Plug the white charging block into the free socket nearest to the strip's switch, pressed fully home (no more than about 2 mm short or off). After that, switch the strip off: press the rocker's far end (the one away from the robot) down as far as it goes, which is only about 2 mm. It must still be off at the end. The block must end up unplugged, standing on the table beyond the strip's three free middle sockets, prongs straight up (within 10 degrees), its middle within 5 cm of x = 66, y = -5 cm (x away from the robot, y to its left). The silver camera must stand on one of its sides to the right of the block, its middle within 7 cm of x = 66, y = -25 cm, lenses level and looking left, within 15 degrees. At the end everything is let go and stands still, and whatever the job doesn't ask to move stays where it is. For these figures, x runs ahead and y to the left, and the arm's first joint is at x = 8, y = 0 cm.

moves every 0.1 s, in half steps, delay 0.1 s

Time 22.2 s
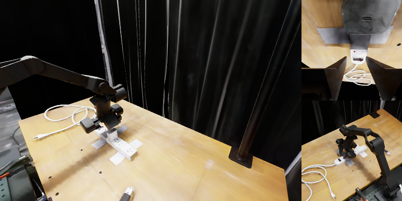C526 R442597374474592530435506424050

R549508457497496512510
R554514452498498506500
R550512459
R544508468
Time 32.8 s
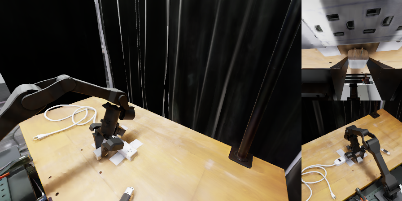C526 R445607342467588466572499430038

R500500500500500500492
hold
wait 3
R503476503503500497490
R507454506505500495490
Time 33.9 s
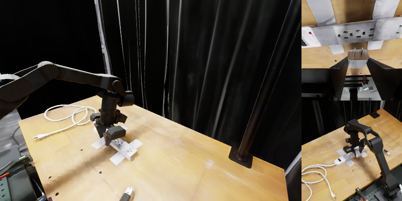C526 R453594350488598487571499430038

R565488569553500450490
R568490570553500448490
R566492569553500448490
R566492569553500448490
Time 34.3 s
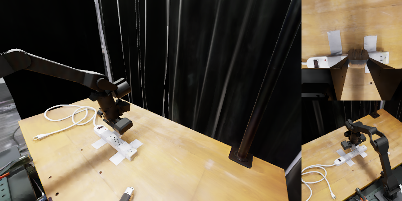C526 R467594364524594523571499430038

R565494569553500448490
R563498566553500450490
R560508563550500451490
R557520559547500455490
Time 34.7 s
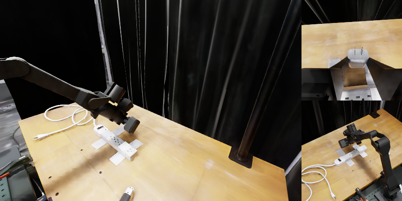C526 R478594376550571550571499430038

R539536541533500467490
R522548525520500480490
R510542511509500490490
R503536505
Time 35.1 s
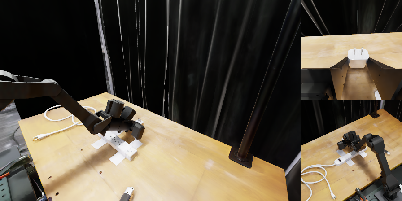C526 R485602383562548562571500429038

R502516501
R502504501
hold
hold
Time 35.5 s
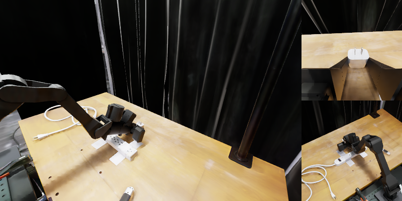C526 R486605383563547562571500429038

R498500499500500500524
R498500499500500500524
R500502500499500502517
hold
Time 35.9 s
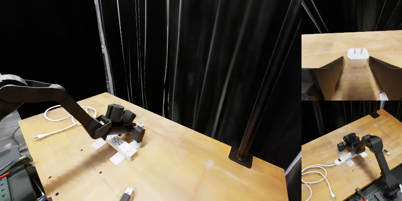C526 R485605383562547562571500429062

hold
hold
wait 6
R490468489
R484440475
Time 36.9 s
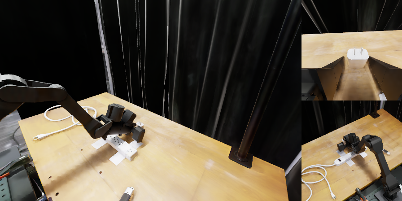C526 R485604383562548562571500429059

R476418450490502499500
R473416429479502501500
R475434400464502503500
R482454379453502504500
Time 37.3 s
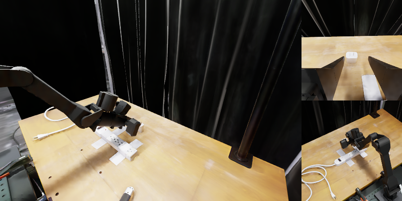C526 R480587370562555556570492429059

R487484362442502507500
R490498357437500510500
R491506353438498517500
R491506355439496521500
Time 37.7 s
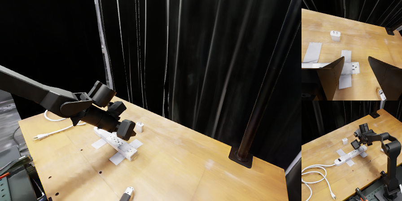C526 R478585345558575532572472436059

R493504355442496524496
R491506355445494529500
R493518362452494533500
R495530370456496534500
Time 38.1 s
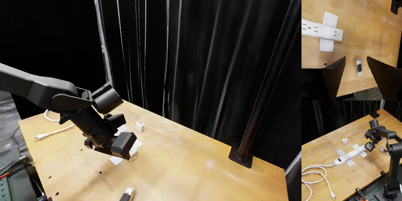C526 R476586316542591502580464452054

R503546412471498523500
R508554446486498515500
R508550477496498507500
R506540491
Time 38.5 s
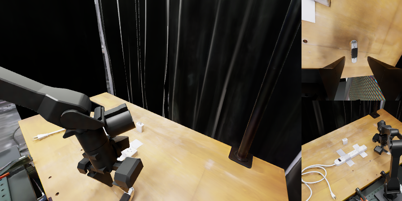C526 R477596299527595487586470460056

R502522501
R502506499
hold
hold
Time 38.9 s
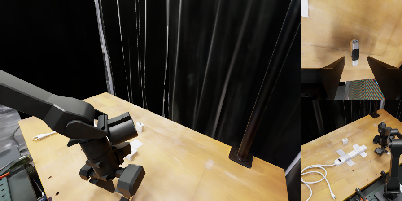C526 R477598299528595487586469460056

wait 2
R504518501498496499500
R510536503499490498500
R511542499500492500500
R509534496
R505518497500500500460
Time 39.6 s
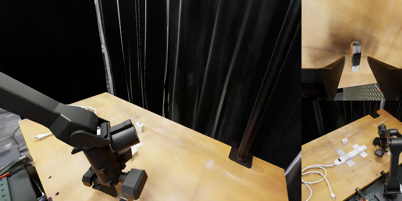C526 R479605299528595488588469464056

R501508498500500500460
R500502500500500500472
R500500500500500500490
R500500500500500500491
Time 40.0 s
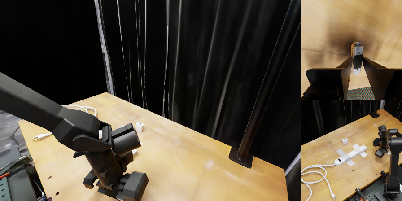C526 R479606299528595488588469464022

R500500500500500500491
R500500500500500500491
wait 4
R498480499509514498490
R498462499516526494490
R501462498534552490490
R501474498544568489490
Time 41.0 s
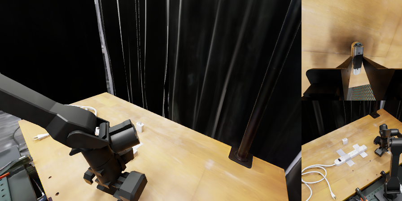C526 R479602299530595491582470450022

R499488498552580491490
R500492500554580492490
R500496500557578494490
R501498498557576494490
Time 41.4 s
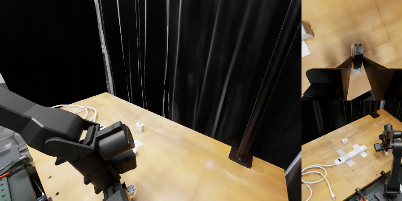C526 R479599299536593508534495406022

R498500499558576499490
R501500498560576501490
R501500498562574506490
R501500498564572507490
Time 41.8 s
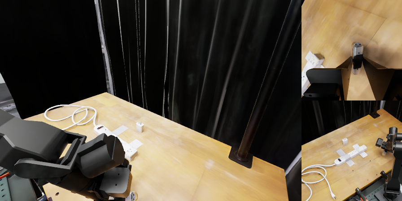C526 R479599299543588521487529405022

R498504499564566509490
R498508499561562510490
R500516500551550509490
R501524498541540509490
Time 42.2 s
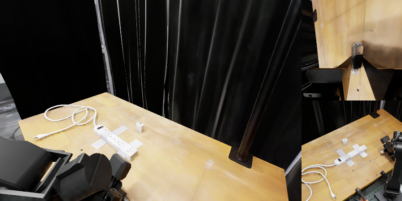C526 R480600299551579534446560440022

R498528499521520506490
R500526500508508502490
R502514501
hold
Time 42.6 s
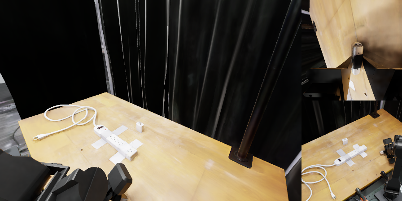C526 R480604299554576537438565457021

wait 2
R500502500
R498506499
R497506497500500500514
R493504496499500502507
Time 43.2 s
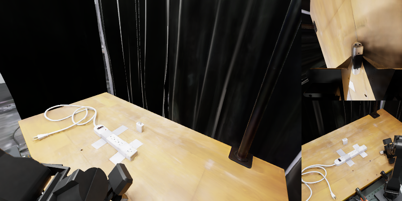C526 R480605299554575537438566457023

R489504493499500502506
R487502493
R484502490500500500507
R486498490
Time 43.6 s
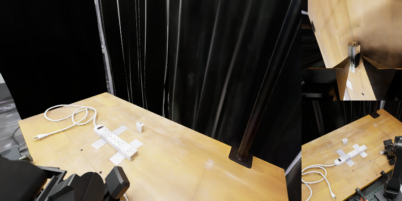C526 R477606297553576537437565457031

R484496490500500500506
R483496487500500500506
R485490488500500500508
R484486490500498500506
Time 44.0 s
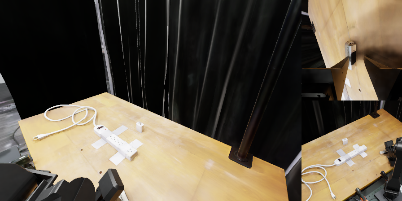C526 R475605295553576537437565457038

R491472494500498500512
R495464497500500500508
R501474504492504508505
R502494509485508519500
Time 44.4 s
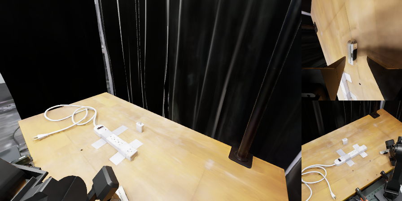C526 R473599294552578536436563456051

R503504513467512531500
R503504519455514538500
R506504522443514535500
R506504522437512527500
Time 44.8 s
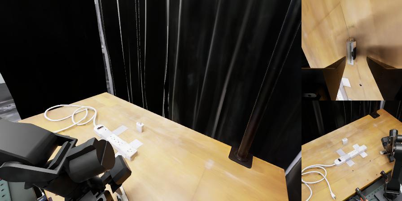C526 R474600298533594507421532448051

R506504518442506518500
R504502516446502510500
R504502509461502506505
R502500507471500501505
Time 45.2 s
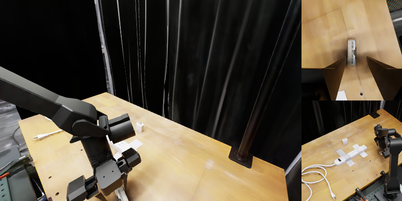C526 R475601301524592470418503443053

R502502501485500500500
hold
hold
hold
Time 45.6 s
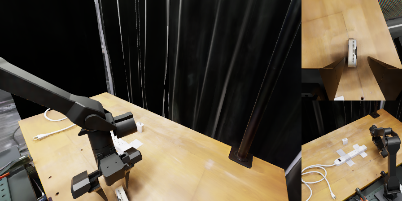C526 R475601301524591465418499442055

hold
R505512505
R512526509
R515530504
R513526497
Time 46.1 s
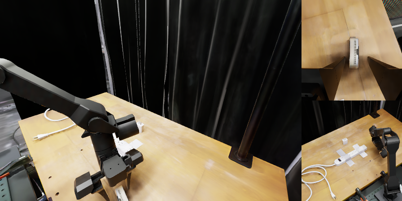C526 R476605302524591465418499442055

R507514496500502500460
R502506499500502500460
R502500501501502498471
R500500500500500500490
